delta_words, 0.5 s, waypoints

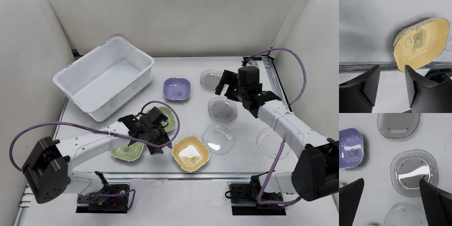R 232 674 509, -7 59 80, 95 29 -13, 83. L -32 760 288, 31 93 22, 86 -37 36, 40. Camera 856, -2 86 51, 100 2 0

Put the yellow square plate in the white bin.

L right 12 down 10 near 14 tipnear 3 tipright 3 close 1
